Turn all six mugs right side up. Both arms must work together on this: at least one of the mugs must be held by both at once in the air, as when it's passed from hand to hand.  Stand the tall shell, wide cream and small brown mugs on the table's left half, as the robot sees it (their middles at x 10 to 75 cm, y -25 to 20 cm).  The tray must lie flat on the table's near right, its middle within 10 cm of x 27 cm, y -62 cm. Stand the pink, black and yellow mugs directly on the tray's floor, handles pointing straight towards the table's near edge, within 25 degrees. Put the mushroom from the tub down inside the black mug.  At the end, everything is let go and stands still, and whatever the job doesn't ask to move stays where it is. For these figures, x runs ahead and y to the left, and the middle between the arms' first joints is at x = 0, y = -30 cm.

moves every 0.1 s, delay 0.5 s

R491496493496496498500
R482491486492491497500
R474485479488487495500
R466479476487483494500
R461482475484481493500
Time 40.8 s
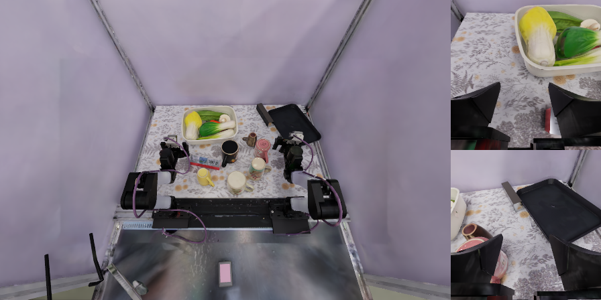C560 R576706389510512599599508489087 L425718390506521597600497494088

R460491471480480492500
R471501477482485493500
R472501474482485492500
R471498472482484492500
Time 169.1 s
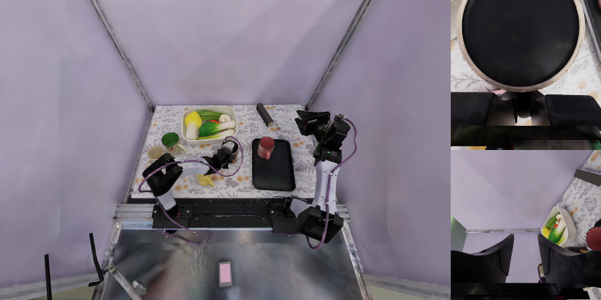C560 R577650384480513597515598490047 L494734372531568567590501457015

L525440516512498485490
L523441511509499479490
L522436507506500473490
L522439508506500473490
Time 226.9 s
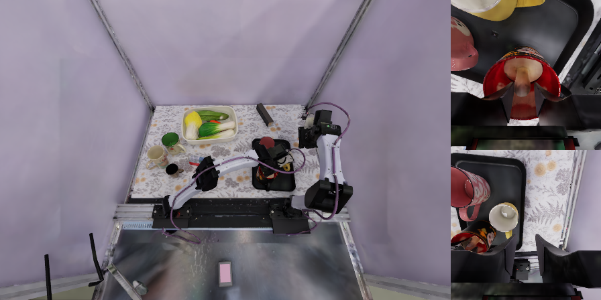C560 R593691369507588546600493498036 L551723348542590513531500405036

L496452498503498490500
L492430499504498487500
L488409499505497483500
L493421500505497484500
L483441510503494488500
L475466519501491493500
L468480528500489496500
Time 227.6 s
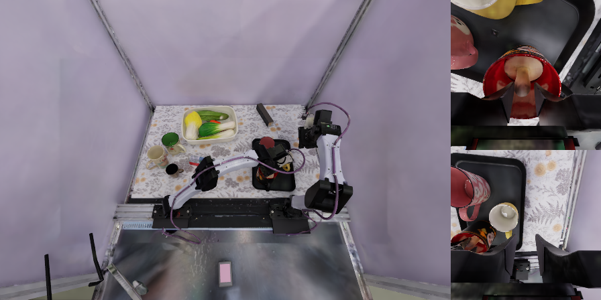C560 R593691369507588546600493498036 L550723348541590513530500405036

L475483528500490496500
L476477531502489493500
L476473531502489492500
L471474533502488492500
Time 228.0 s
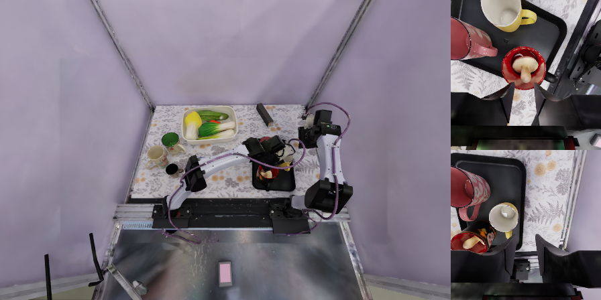C560 R593691369507588546600493498036 L548700347554582518531501405036

L477474530503489492500
L476476532503489492500
L478478529503490493500
L477480528503490493500
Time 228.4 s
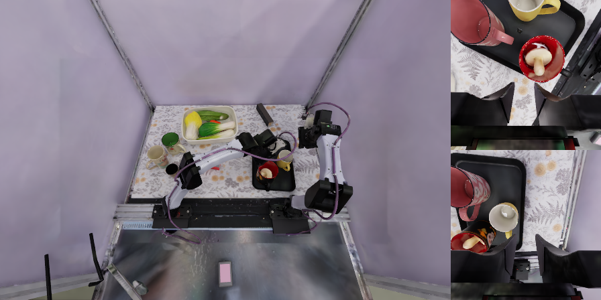C560 R593691369507588546600493498036 L539700355550584522539501408036

L478480528503490493500
L482480522503492493500
L487480518503493493500
L489480515503494493500
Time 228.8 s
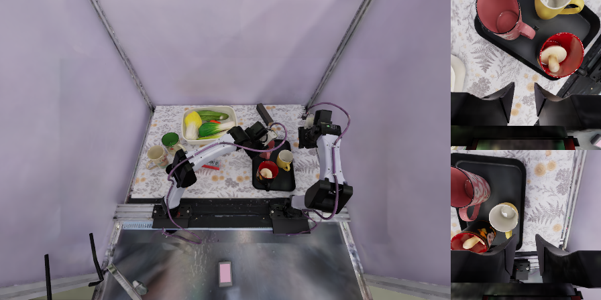C560 R593691369507588546600493498036 L532698363549583527546501411036

L490482513503495494500
L490482513503495494500
L491482512503495494500
L491482511503495494500
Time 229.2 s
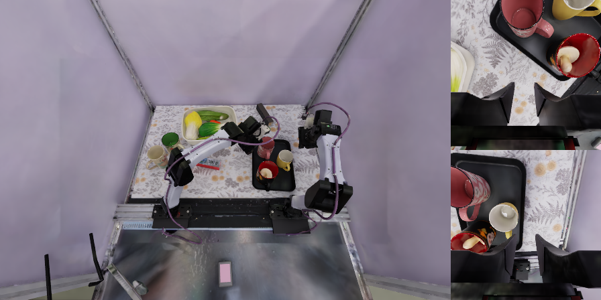C560 R593691369507588546600493498036 L525697370547583531553501415036

L491482511503495494500
L491482510503495494500
L493482509503496494500
L495483507503497494500
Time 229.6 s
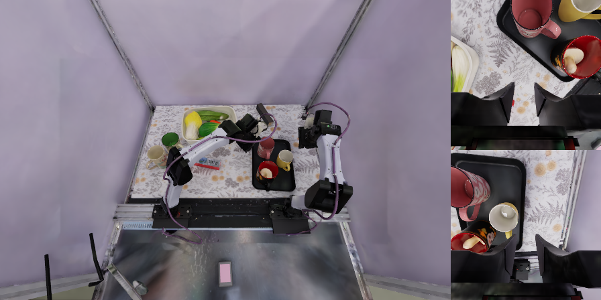C560 R593691369507588546600493498036 L523696373547582532556501417036

L496483505503497494500
L497483504503497494500
L497483504502497494500
L498482505503497494500
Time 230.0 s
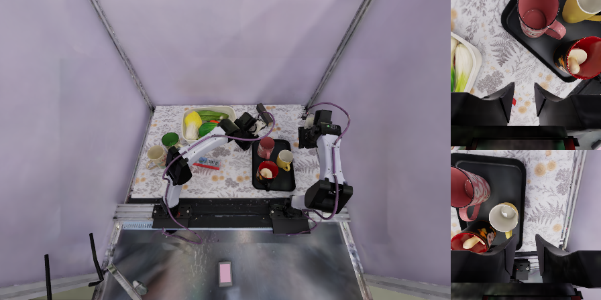C560 R593691369507588546600493498036 L521696375546582533557501418036

L498484504502498494500
L499489503502498496500
L501496501
L502503500
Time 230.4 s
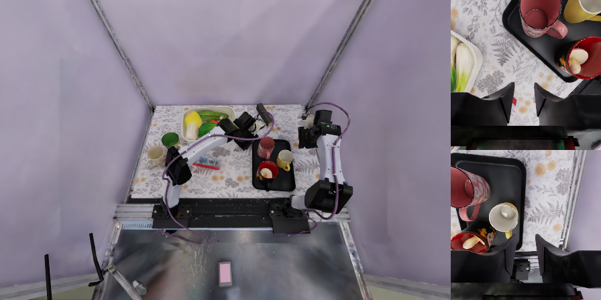C560 R593691369507588546600493498036 L520696375546582534558501418036

L502506499
L502506499
L501506499
L501506499
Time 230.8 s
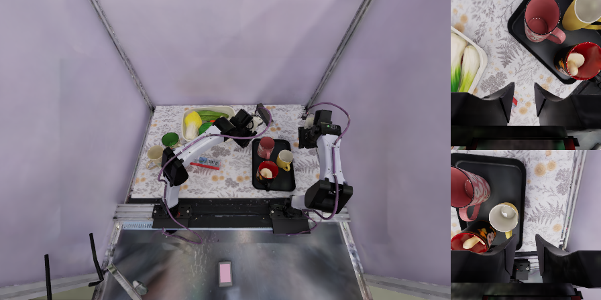C560 R593691369507588546600493498036 L519690377550578538560500420036

L501505499
L501505499
L501505499
L501505500
L501505500
L500505500
L500503500
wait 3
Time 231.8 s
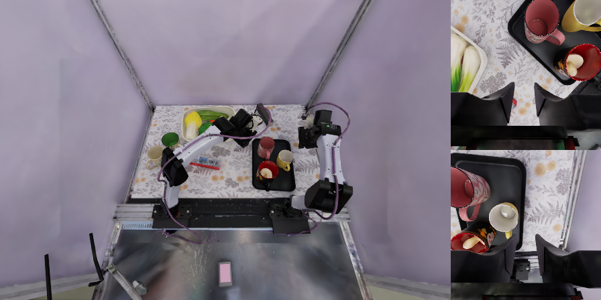C560 R593691369507588546600493498036 L519690377550578538560500420036

hold
hold
hold
hold
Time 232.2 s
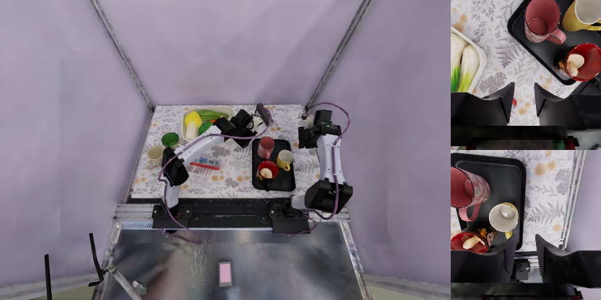C560 R593691369507588546600493498036 L520691377549578537560500420036

hold
hold
hold
hold
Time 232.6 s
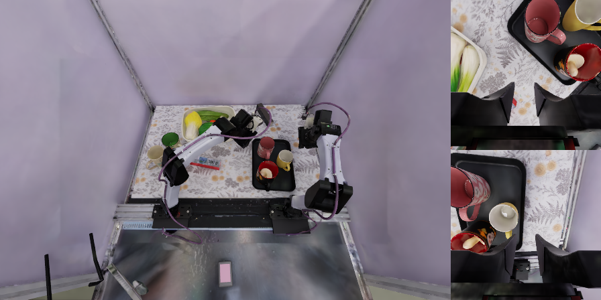C560 R593691369507588546600493498036 L520691377549578537560500420036

hold
hold
hold
hold
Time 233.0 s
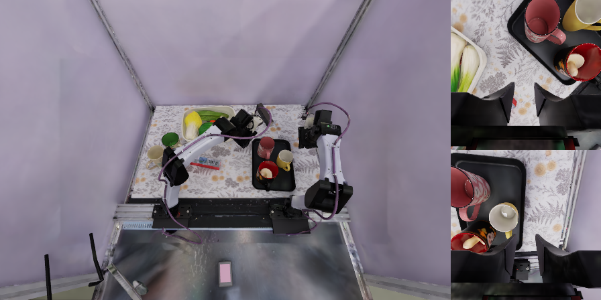C560 R593691369507588546600493498036 L520691377549579537560500420036

done
